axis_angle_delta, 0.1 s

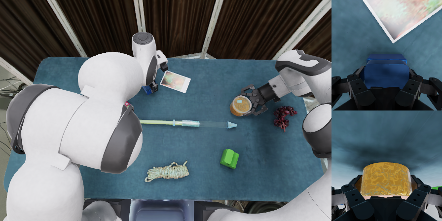R 520 -352 21, -30 70 -64, -92 -39 1, 79. L 607 98 26, 0 0 -100, -82 -58 0, 69. Camera 153 -2 864, 36 1 -93, 6 -100 1

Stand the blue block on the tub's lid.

right rotation: -0.31 0.85 0.43 0.1; gripper: 3.9
left position: -0.3 0.0 0.0; rotation: 0.13 0.99 0.01 0.5; gripper: 2.8
